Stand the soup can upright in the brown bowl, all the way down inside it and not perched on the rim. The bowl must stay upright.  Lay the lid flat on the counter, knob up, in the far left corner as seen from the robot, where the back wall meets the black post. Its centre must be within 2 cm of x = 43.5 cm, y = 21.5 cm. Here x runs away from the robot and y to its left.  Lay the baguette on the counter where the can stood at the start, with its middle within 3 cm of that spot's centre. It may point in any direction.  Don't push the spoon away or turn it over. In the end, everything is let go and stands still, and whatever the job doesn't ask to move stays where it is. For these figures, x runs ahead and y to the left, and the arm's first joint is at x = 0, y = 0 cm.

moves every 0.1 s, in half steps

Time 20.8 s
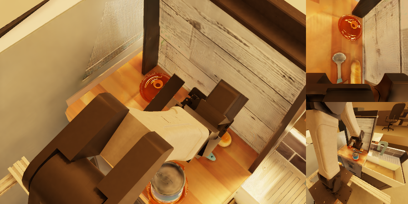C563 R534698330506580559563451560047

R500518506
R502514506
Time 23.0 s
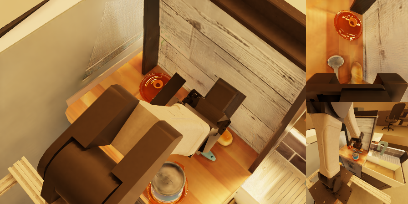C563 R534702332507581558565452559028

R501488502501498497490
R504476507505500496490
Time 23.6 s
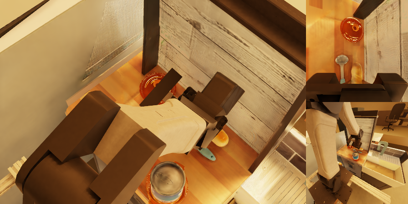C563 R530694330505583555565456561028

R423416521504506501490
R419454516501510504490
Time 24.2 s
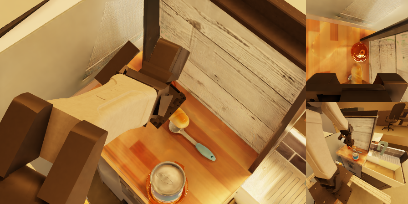C563 R508688337501586552568462562028

R416494494493518511490
R418494494493518511490
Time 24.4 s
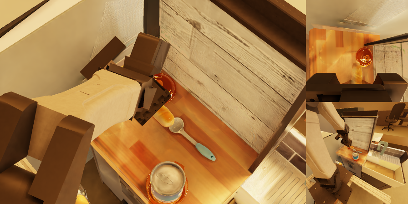C563 R501688338500587549571465562028

R418496496493518511490
R420492499495518510490
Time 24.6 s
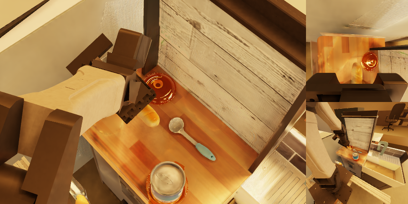C563 R493689338498589546573469561028

R420492499494518513490
R422492505496518512490
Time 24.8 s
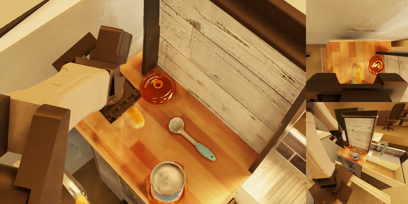C563 R487690338497590544574473561028

R422492513497518511490
R422494518497518511490
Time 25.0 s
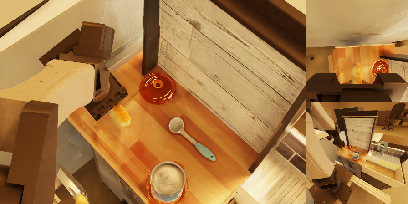C563 R478689339495590543577476559028

R427502514495518510490
R451506506494516508490
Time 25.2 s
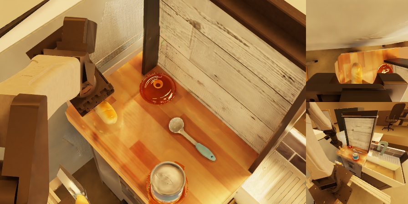C563 R472689340493591541579479558028

R473522503496514506490
R488530502497512503490
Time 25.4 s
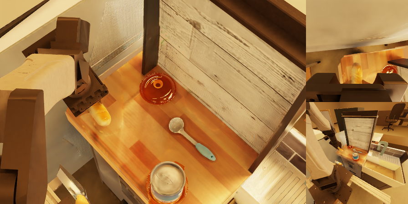C563 R469691340493591540581481556028

R491536503499508503490
R490532501499506503490
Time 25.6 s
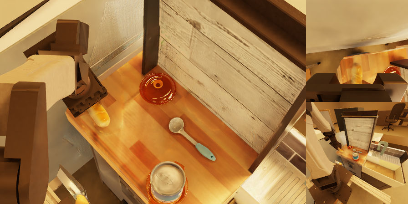C563 R469694341493591540581482555028

R492526496
R495526491
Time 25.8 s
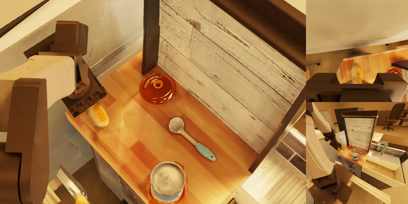C563 R468695342493591540582482555028

R497526491
R499528485
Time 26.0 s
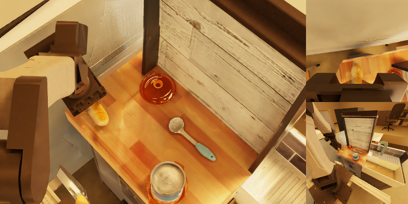C563 R468696343493591541582482554028

R500532481
R499534479
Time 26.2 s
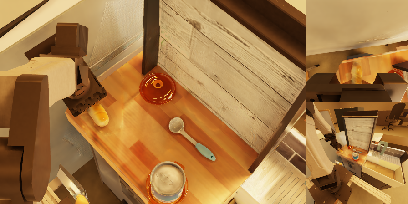C563 R468697343493591542582481554028

R499530479
R499524479
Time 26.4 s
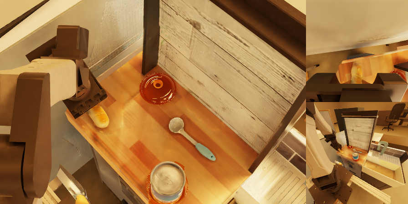C563 R468699343493591541582482554028

R499518479
R500514481
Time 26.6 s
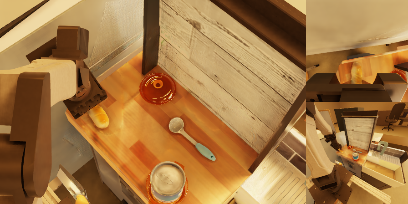C563 R468699343493591541582482554028

R500514481
R500514481
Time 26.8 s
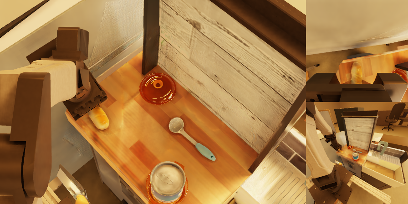C563 R468700342493591541582482554028

R499510485
R499506492
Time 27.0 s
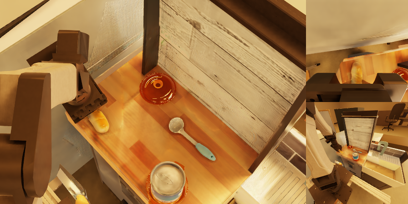C563 R468701341493592540582483554028

hold
hold
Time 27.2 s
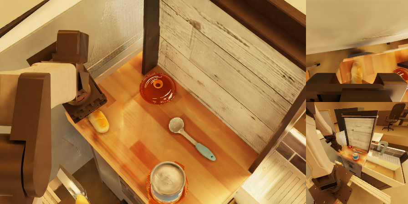C563 R468701341494592540583482554028

R499502496500500500517
R499502496500500500517
